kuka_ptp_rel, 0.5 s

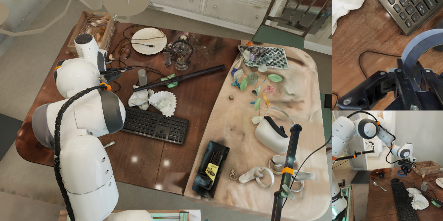R joints 12 42 2 -93 -1 135 -21, 669 171 112, -1 2 -100, -57 82 2, 17. Camera 20 -151 1130, 45 0 -89, 1 -100 1

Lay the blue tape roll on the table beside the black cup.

PTP_REL {A1 9.75, A2 3.02, A3 -0.56, A4 1.05, A5 0.37, A6 2.31, A7 5.37}
GRIP(0.2)
